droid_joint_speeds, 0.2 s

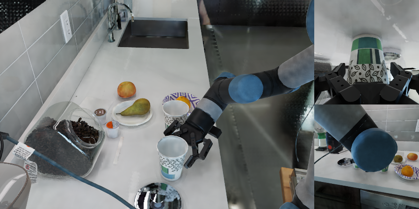R joints -236 -78 127 -104 -40 47, 455 -92 61, 42 74 -52, -87 50 0, 85. Camera 357 480 666, 21 -79 -58, -97 -26 0

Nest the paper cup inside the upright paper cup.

[0.00, 0.00, 0.00, 0.00, 0.01, 0.01, 0.00]
